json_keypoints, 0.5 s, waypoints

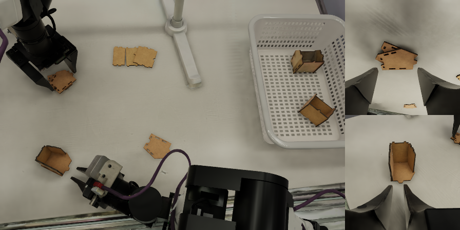R 147 146 44, 46 89 -7, 89 -46 -1, 19. L 393 215 28, -1 1 -100, 73 -68 -1, 64. Camera 21 5 719, 37 -9 -93, -2 -100 9
{"right": {"points": [92.1, 39.6, 51.8, 129.9, 154.9, 43.7, 164.8, 136.8, 43.5]}, "left": {"points": [394.4, 213.6, 148.2, 424.0, 185.9, 27.7, 362.8, 243.1, 28.7]}}

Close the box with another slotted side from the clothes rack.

{"right": {"points": [92.1, 39.5, 51.2, 129.6, 154.9, 42.6, 165.0, 136.4, 42.4]}, "left": {"points": [398.3, 217.4, 146.1, 428.9, 190.2, 25.7, 366.2, 246.2, 26.5]}}
